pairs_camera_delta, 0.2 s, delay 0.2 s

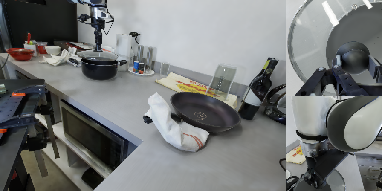R -275 -287 866, -13 89 43, -41 -44 80, 47. Camera 352, 13 -89 -43

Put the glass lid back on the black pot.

position x=-5 y=-18 z=+46 rotation rx=-0.2 ry=-0.3 rz=+0.4 grip=-40
